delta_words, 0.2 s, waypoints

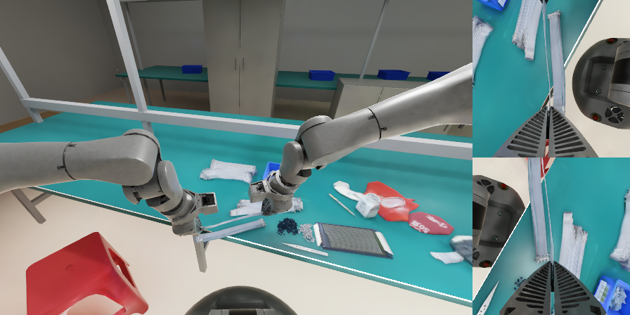R 104 543 472, -14 93 33, -20 -35 91, 1. L -124 546 406, 10 92 37, 21 35 -91, 1. Base. Camera 604, 0 55 84, 100 0 0

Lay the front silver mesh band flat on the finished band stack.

R left 6 down 2 near 3 tipaway 1 close 1 L left 7 up 2 tipaway 2 tipleft 1 close 1 B500500500
